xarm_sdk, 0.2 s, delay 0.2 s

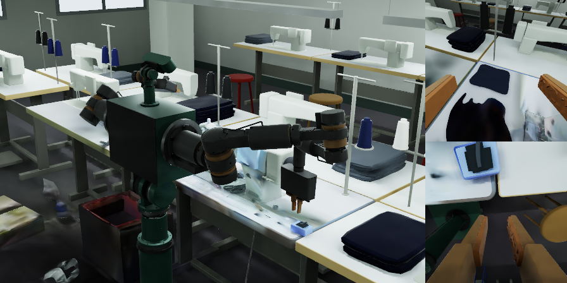R 329 -432 130, 1 0 -100, -9 -100 0, 17. L 465 517 365, 87 28 -41, 33 -94 7, 72. Camera -1000 -1555 982, 61 72 -33, 77 -64 0
right.set_servo_cartesian([328.8, -432.1, 129.9, -179.9, -0.3, -5.1])
right.set_gripper_position(205)
left.set_servo_cartesian([465.4, 516.9, 365.4, 170.3, -65.2, 28.3])
left.set_gripper_position(850)

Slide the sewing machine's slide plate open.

right.set_gripper_position(199)
left.set_servo_cartesian([482.1, 585.4, 258.9, 203.5, -60.3, 1.1])
